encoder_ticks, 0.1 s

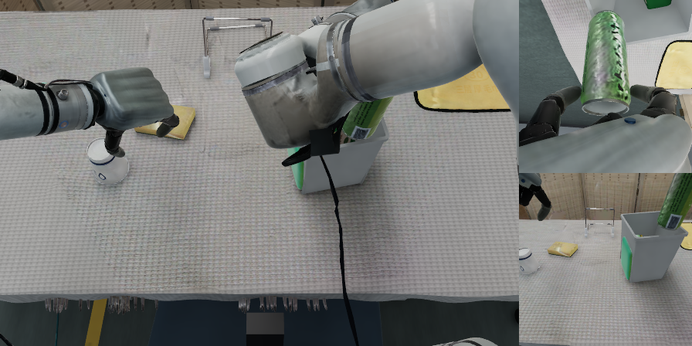R joints 126 -59 0 -98 -93 -79 77, 403 -187 328, -19 -50 -85, 97 -20 -11, 55, tips 15 86 135, 9 134 155, -3 82 89, -22 83 86, -36 84 76. L joints -98 -37 27 -112 97 32 -17, 371 161 246, -9 15 -98, 51 -84 -17, 56, tips -4 83 134, 11 131 148, 17 78 85, 32 81 77, 49 80 70. Camera -1 -1 849, 45 -2 -89, -7 -100 -2
3480,1373,2046,934,984,1152,2919,55,15,86,135,9,134,155,-3,82,89,-22,83,86,-36,84,76,928,1623,2356,773,3148,2413,1857,56,-4,83,134,11,131,148,17,78,85,32,81,77,49,80,70

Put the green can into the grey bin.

3519,1268,2017,981,972,1085,2953,27,15,86,135,9,134,155,-3,82,89,-22,83,86,-36,84,76,928,1623,2356,773,3148,2413,1857,54,-4,82,134,11,132,148,17,78,85,32,81,77,49,80,70
